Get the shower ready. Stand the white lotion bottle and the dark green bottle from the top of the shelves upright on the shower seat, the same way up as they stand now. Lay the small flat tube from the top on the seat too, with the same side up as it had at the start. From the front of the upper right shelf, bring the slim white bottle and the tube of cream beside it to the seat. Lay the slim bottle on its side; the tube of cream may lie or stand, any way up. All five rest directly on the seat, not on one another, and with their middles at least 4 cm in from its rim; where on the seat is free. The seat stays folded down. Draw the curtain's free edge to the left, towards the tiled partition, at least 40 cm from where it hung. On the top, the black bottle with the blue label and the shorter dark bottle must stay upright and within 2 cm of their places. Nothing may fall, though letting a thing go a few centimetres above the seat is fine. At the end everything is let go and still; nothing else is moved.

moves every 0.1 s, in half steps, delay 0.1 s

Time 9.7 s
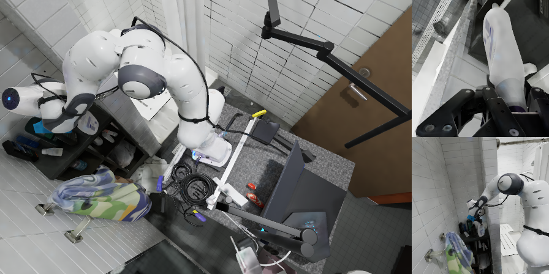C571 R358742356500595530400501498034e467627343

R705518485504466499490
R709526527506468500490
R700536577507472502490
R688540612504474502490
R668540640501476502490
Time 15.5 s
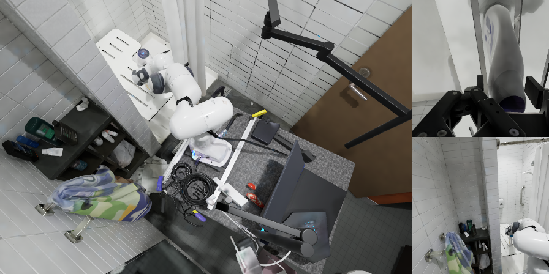C571 R391856493475594524429499429056e464731400

R517468480
R526448472
R542420463495500497516
R557398453493502495516
R573384431492502491516e509278537
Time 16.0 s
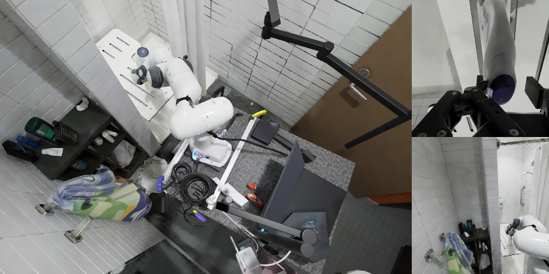C571 R389848492472593525430498428064e463721403

R586380406489502488500e509270519
R597378377487504485500
R606378357484506482500
R613378335484508479500
R617378321483510478500
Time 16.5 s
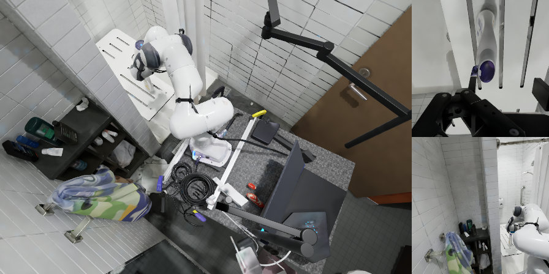C571 R398826479476595520431499427073e464686404

R615382306483512478500
R612386301483516478500
R610394297486518478500
R606400296487520479500
R597404295487524479500
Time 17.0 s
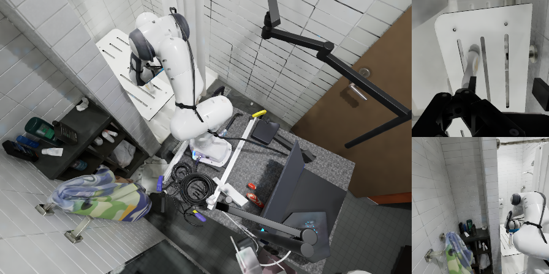C571 R409809451487598513429500430073e464657393

R589406295487526482500
R574408297488530484500
R564408297490534485500
R543408300494540487500
R523408302497544487500
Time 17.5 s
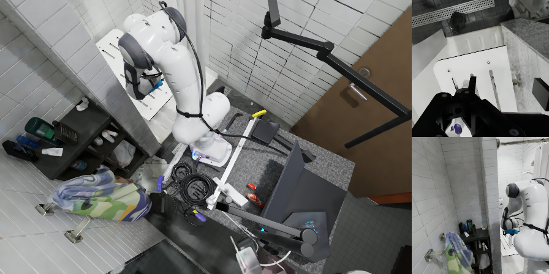C571 R418795415498600506420502440073e466637371

R497406308502550487500
R478406317507552486500
R457404336515550487500
R443402353521548487500
R426398376528544489500
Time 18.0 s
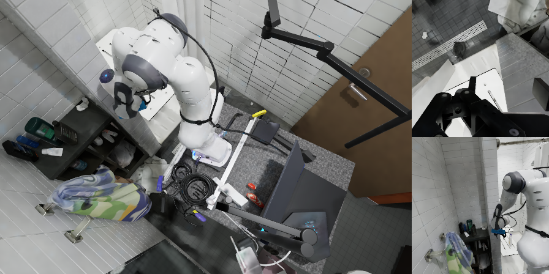C571 R410779379508599506407509465073e472625348

R409396393532542491500
R391392415534538494500
R379392428536536495500
R368392446533536498500
R358394457528536499500
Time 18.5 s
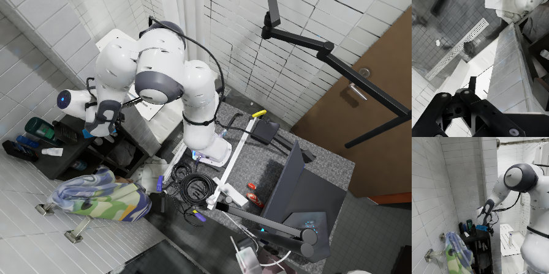C571 R392759355515597519402517490073e476623338

R347400471521538500500
R337408481515538502500
R331416489508538503500
R329422490501538504500
R332430490494538505500
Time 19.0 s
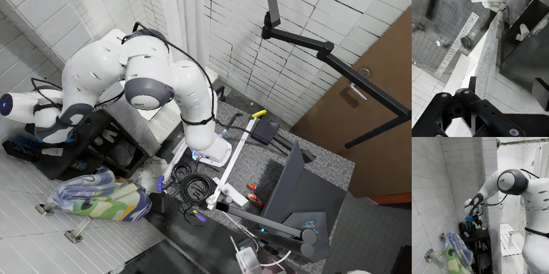C571 R365736346516596523401514510073e465627336

R333436492491536505500
R336450495488534508500
R337462499487534509500
R337480502485532513500
R337492505485530516500
